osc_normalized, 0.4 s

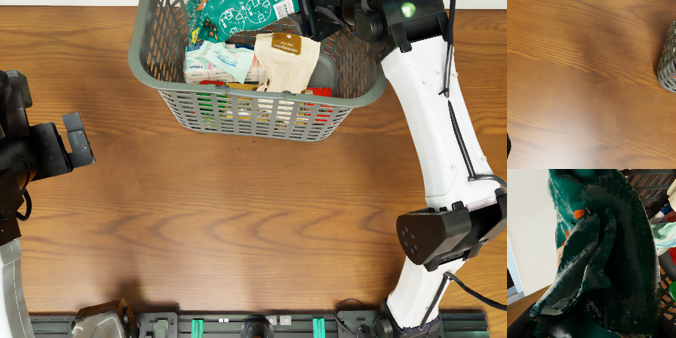R 498 -42 361, 61 55 -57, -51 -28 -81, 57. L 261 312 342, 61 15 -78, 23 -97 -1, 107. Camera 19 32 902, 33 -3 -94, -1 -100 3

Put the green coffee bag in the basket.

[-0.019, 0.044, -0.363, -0.036, -0.194, 0.193, 0.66, 0.000, 0.000, 0.000, 0.000, 0.000, 0.000, -1.00]
